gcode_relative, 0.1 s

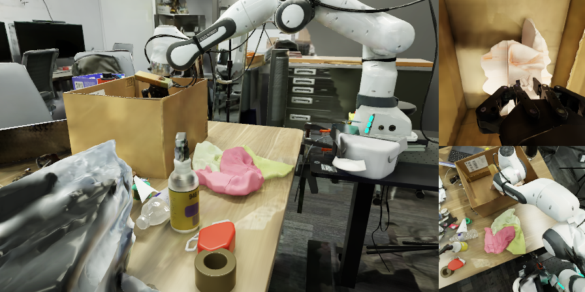R 826 122 137, 20 -1 -98, 98 5 20, 27. Camera 204 1222 456, 28 -89 -35, -95 -30 0

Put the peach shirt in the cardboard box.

G91 G1 X-0.5 Y-0.3 Z0.0 A0.0 B0.0 C0.0 S0.2
